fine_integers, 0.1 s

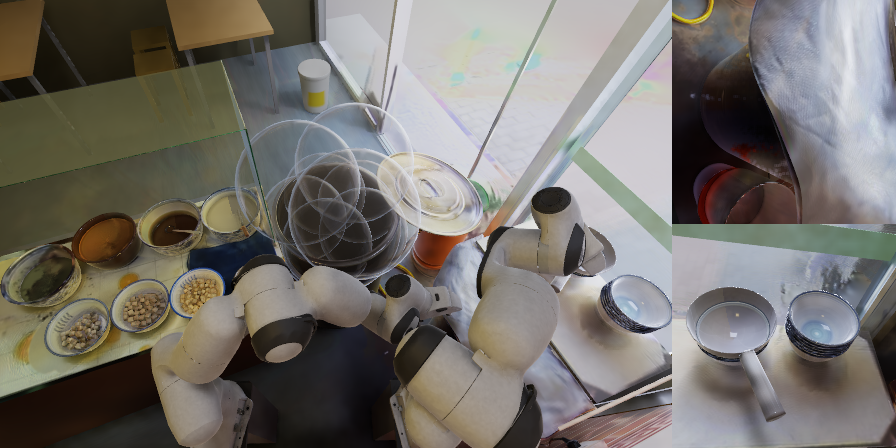R 296 -651 443, 6 -61 -79, -94 -30 16, 78. L 223 -356 149, 1 -54 -84, 3 -84 54, 78. Camera -154 -25 1219, 56 -2 -83, -2 -100 1
29594,-65088,44346,21201,-14693,5773,7780,22256,-35616,14885,25697,364,-10,7799

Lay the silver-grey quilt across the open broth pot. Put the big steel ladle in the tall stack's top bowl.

29616,-65063,44371,21222,-14700,5797,7800,22236,-37101,13688,25593,663,179,7800
